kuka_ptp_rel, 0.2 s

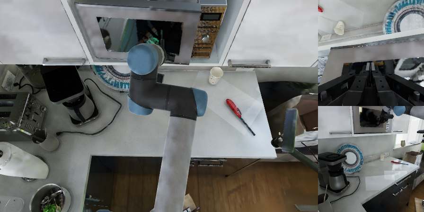R joints -190 -78 58 -115 -93 -177, 713 -7 612, 68 -18 -71, 26 97 0, 1. Camera 176 0 1220, 46 0 -89, 1 -100 0

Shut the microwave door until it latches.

PTP_REL {A1 -0.05, A2 0.23, A3 -0.29, A4 0.08, A5 0.03, A6 -0.04}
GRIP(0.0)
